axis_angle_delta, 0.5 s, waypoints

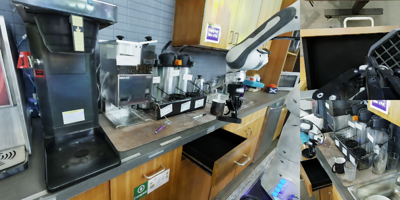R 261 -146 243, -21 13 -97, 7 99 12, 3. Camera -17 631 504, 75 -60 -27, -61 -79 5

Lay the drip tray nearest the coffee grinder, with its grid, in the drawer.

position: 1.7 2.4 -11.0; rotation: -0.39 -0.76 0.52 4.2; gripper: 0.0
